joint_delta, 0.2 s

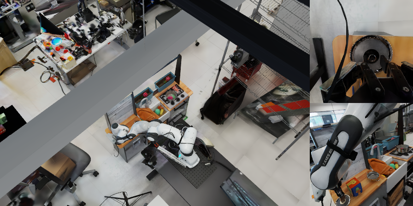R joints 30 77 3 -59 -6 137 122, 625 389 187, 0 0 -100, 100 4 0, 33. Camera -612 942 3153, 39 -34 -86, -64 -76 1

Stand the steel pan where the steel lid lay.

R478334501301499532472501
